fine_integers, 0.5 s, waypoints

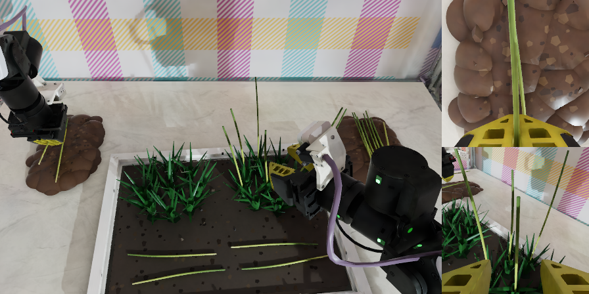R 331 -105 163, 77 61 -20, 63 -76 16, 35. L 492 343 48, 20 0 -98, 5 -100 1, 3. Camera -30 -1 585, 68 -1 -73, -1 -100 0
33111,-10459,16333,-20234,-8946,-17589,3479,49238,34321,4840,31225,787,3227,289

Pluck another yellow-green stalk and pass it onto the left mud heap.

34566,-9350,16036,-20282,-8903,-17524,3556,49256,34303,4550,31207,779,3320,33
